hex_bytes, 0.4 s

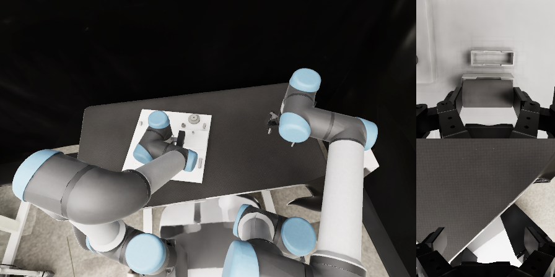R 251 779 469, 1 100 -1, 80 -1 -60, 85. L -197 1032 527, 1 100 -1, -12 -1 -99, 54. Camera 1085, -2 86 51, 100 2 0

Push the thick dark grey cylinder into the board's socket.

8008008008008008000057F97F9829800800800D4E
